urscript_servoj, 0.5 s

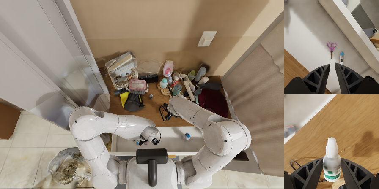R joints -112 82 104 -122 46 -10 34, 359 -167 72, 14 -4 -99, 63 77 6, 30. L joints -53 -76 32 -134 -75 37 -35, 190 13 49, 1 -1 -100, -77 64 -1, 20. Camera 48 26 1031, 43 2 -90, 0 -100 -2
servoj([-1.9494, 1.4270, 1.8129, -2.1227, 0.7991, -0.1778, 0.6008]) # right
rq_move(171) # right
servoj([-0.9177, -1.3346, 0.5551, -2.3396, -1.3095, 0.6375, -0.6102]) # left
rq_move(197) # left

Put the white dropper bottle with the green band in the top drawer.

servoj([-1.7791, 1.3827, 1.7717, -2.3707, 0.8253, -0.1242, 0.5832]) # right
rq_move(255) # right
servoj([-0.9137, -1.3411, 0.6003, -2.2518, -1.2576, 0.5975, -0.6766]) # left
rq_move(195) # left
